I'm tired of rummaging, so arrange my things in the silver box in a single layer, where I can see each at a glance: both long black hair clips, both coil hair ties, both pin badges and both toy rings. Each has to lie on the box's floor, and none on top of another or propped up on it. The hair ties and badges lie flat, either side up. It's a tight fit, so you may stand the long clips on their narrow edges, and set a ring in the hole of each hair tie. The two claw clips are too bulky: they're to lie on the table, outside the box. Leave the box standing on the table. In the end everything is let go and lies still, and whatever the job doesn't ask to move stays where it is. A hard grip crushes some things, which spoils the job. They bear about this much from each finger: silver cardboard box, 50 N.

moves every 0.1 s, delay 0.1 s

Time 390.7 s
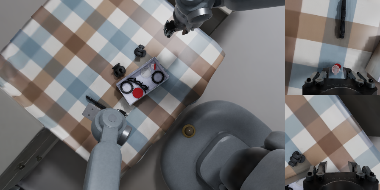C587 R527714316499600500598501521051e612606315 L475737238500600500550500586034e472611164

L502502498500500501466
L503502498499501500477
L502501497499501500483
L501501498499500500483
L501501498500500500483
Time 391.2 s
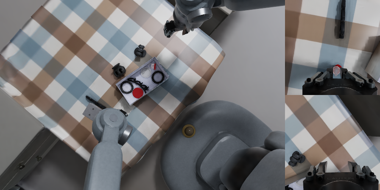C587 R527714316499600500598501521051e612606315 L475737238500600500551500586018e472611164

L501501498
L501501498
hold
hold
L501494499
L500487499
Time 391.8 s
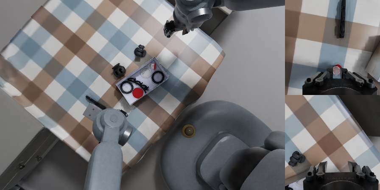C587 R527714316499600500598501521051e612606315 L476737237500600500551501586018e472610163

L499471504
L497458510
L501454531502490500490
L506457546502480500490
L511468563502477501490
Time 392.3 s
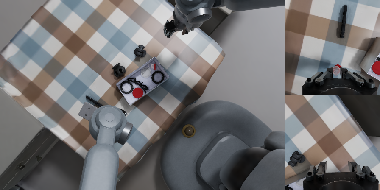C587 R527714316499600500598501521051e612606315 L477721244500600498537501593018e471608165

L511481566502477501490
L508491559501480500490e520518544
L502496547500482500490e521516538
L500503531501487500490
L500506519501491501490
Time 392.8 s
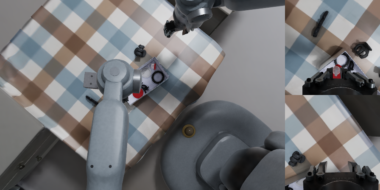C587 R527714316499600500598501521051e612606315 L483717269500600500505500600018e477614182

L497504508500495501490
L498499506
L496496505
L497496505
L497496505
L497496505
L497497504
